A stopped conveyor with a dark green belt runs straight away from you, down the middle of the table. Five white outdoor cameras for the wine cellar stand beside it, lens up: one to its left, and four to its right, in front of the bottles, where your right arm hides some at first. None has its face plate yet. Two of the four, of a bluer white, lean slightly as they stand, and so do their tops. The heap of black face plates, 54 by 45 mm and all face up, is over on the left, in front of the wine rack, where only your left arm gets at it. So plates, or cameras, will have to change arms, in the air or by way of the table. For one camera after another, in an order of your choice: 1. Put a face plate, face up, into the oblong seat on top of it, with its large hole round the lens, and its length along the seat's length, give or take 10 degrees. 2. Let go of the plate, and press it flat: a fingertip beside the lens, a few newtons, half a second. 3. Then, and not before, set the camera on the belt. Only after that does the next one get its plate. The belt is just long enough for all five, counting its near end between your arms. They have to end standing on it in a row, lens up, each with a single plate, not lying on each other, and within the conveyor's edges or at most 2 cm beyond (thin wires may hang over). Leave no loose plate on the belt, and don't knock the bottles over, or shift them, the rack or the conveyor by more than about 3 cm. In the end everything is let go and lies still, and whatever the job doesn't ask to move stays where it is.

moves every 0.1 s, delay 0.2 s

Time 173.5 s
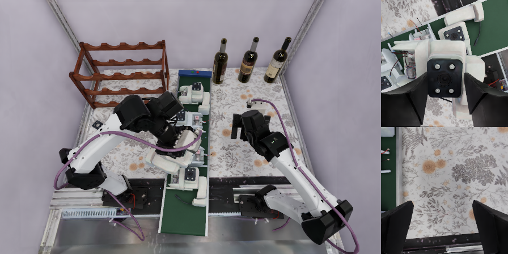C562 R555697353504566575600499495087 L491671311552582474450504413050

L500520418499547496490
L495528420498546496490
L490534425498543494490
L488537429497542493490
L483539435497539493490
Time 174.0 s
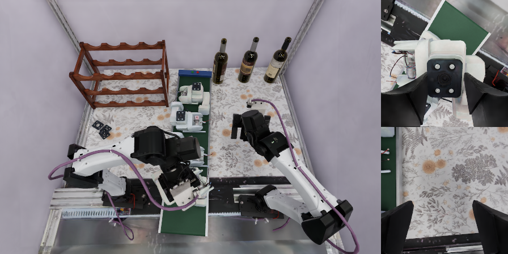C562 R555697353504566575600499495087 L491681283528583451411502454050

L481538439496537494490
L489537455496529496490
L497536469496523498490
L510530491497512500490
L519529507498504502490
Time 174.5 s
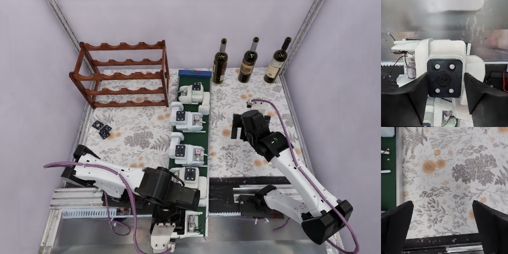C562 R555697353504566575600499495087 L481700260500583444400502504050

L516523510499500504490
L511518511499498504490
L503509504499499504490
L500504501498500503490
L499503500498499503490
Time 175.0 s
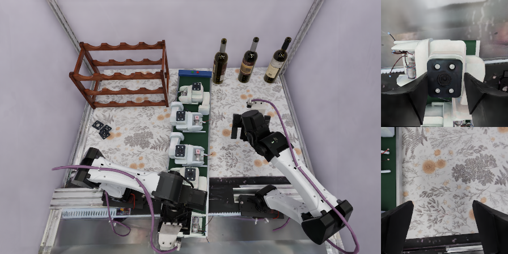C562 R555697353504566575600499495087 L486708263497584445400501507050

L499502500498499503490
L499502500498499504490
L498502500498499504490
L498502499498499504490
L497500499498499503490
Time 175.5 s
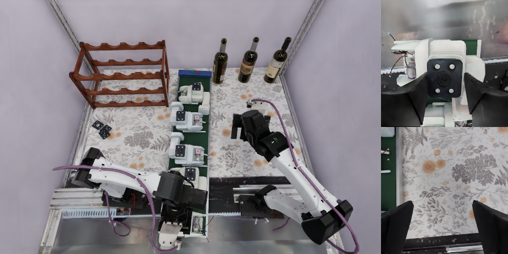C562 R555697353504566575600499495087 L487709263497584445400501507050

L497498498
L498498498
L498499499
L498499500
hold
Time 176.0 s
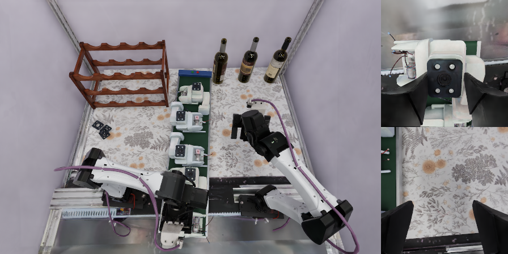C562 R555697353504566575600499495087 L487710263496582443400500507050

hold
hold
hold
hold
hold
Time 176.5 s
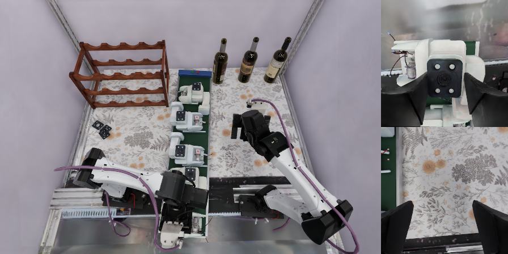C562 R555697353504566575600499495087 L486710263495582443400499507050

L504505502500500499490
L508510505500500498490
L508516506
L506522506
L504522503500501499490
L502518501500502499490
L502514502502502499490
L501514504503501500490
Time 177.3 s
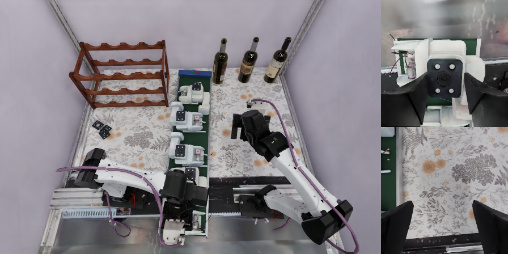C562 R555697353504566575600499495087 L486715265494582444400496505050

L501512503503501500538
L501511503503501500538
L502508503503501499536
L502508503503501499500
L502508503503501499500
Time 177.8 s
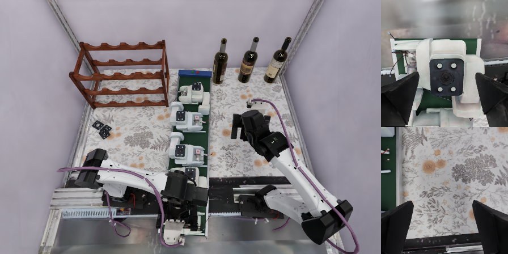C562 R555697353504566575600499495087 L486716265494582444400496505087

L502508503503501499500
L501508503
L496495506503502502500
L493481508503502503500
L492458510502502503500
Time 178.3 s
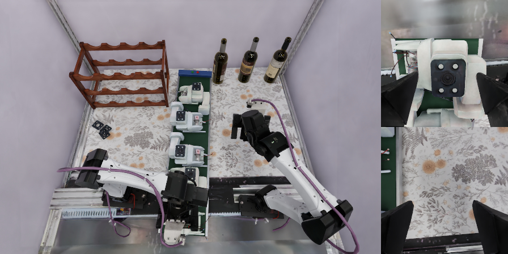C562 R555697353504566575600499495087 L487717265494583444400496505087

L492438513
L488438508500500500500
L480447503500500500500
L478467499499500501500
L483475498
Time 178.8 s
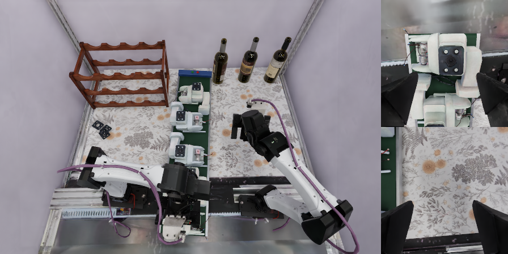C562 R555697353504566575600499495087 L488702267496583445400499506087

L489481499
L492484498
L493487498
L494487498
L494487498
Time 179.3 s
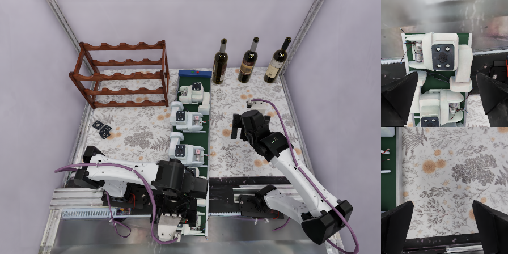C562 R555697353504566575600499495087 L485698268495583445400497506087

L494487498
L495488498
L495491498
L497496498
L498499498
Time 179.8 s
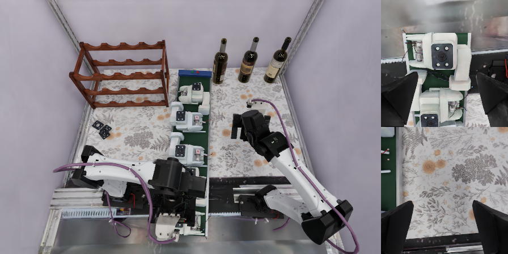C562 R555697353504566575600499495087 L484694268496583445400499506087

hold
L501501498
L501501499
hold
hold
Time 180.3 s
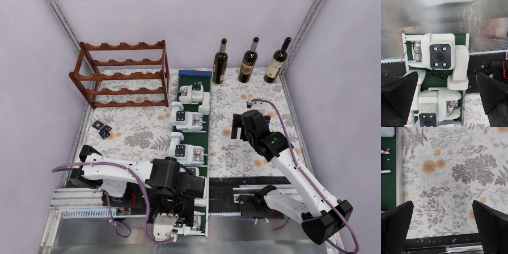C562 R555697353504566575600499495087 L483694267496583444400499506087

hold
L501501500
L501501500
L501501500
L501501500
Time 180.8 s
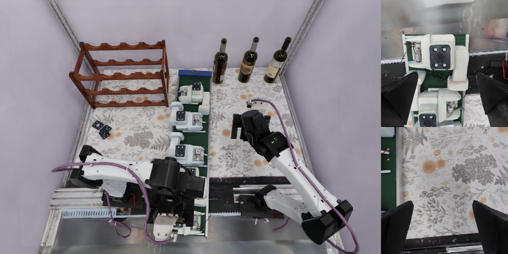C562 R555697353504566575600499495087 L483694267496583444400499506087

hold
hold
hold
hold
hold
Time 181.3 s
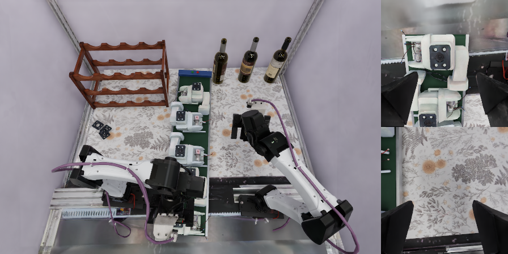C562 R555697353504566575600499495087 L483694267496583444400499506087

hold
hold
hold
hold
hold
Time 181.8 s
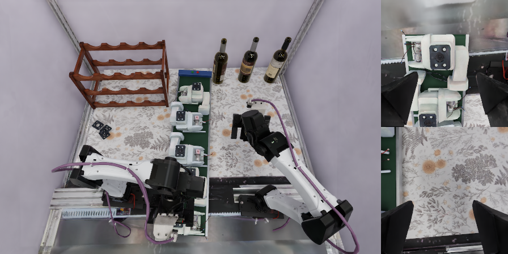C562 R555697353504566575600499495087 L483694267496583444400499506087

done
